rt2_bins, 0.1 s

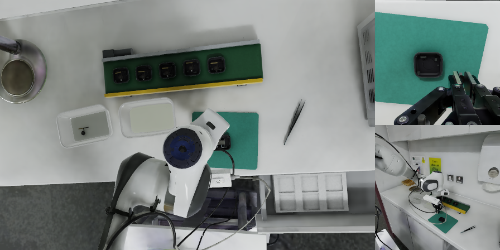R 488 -112 65, -4 0 -100, -8 100 0, 12. Camera 549 -210 917, -1 17 -99, 0 -99 -17

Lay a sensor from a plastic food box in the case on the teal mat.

0 127 120 122 128 128 128 255
